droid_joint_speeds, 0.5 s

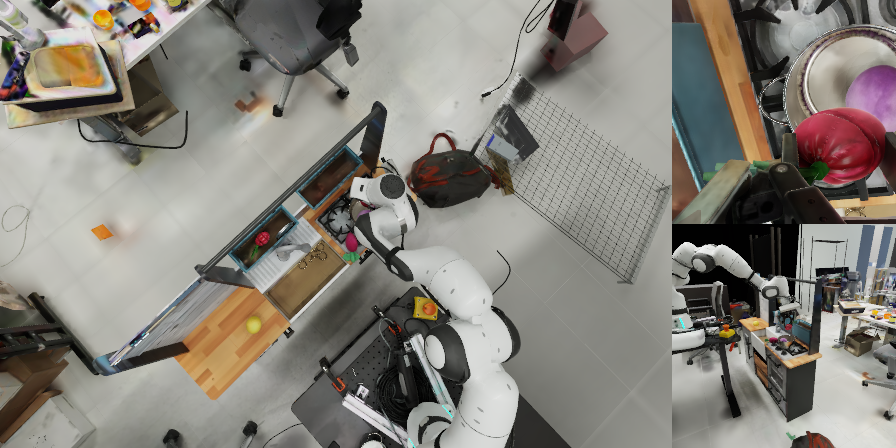R joints -48 56 25 -80 -24 141 -97, 685 -345 194, 18 0 -98, -97 16 -18, 51. Camera 509 -46 1499, 14 -12 -98, -66 -75 0

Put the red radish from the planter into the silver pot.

[0.01, 0.07, 0.00, 0.09, -0.09, -0.11, -0.30, 0.87]
